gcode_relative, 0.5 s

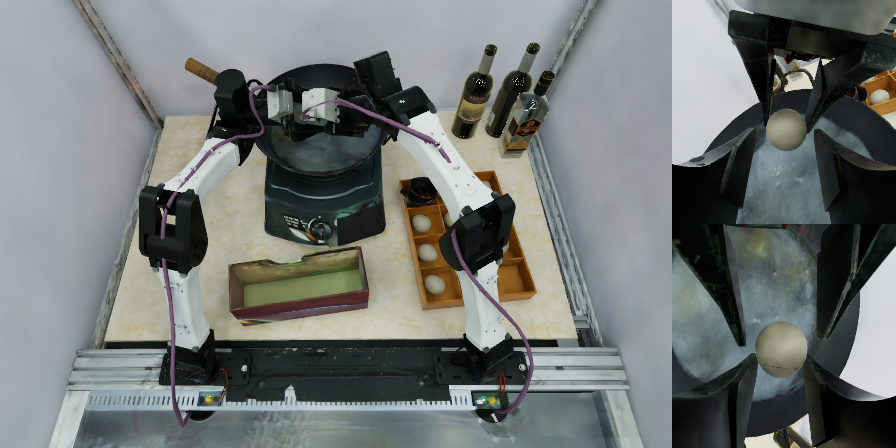R 493 -4 274, 47 65 -59, 80 -3 60, 41. L 485 28 293, 4 -100 2, -88 -4 -47, 58. Camera -154 -25 959, 48 3 -88, 0 -100 -4

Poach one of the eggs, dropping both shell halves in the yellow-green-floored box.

T1 G91 G1 X0.0 Y0.0 Z0.0 A0.0 B0.0 C0.0 S29.9
T2 G91 G1 X0.4 Y-1.6 Z-1.2 A0.0 B0.0 C0.0 S57.9
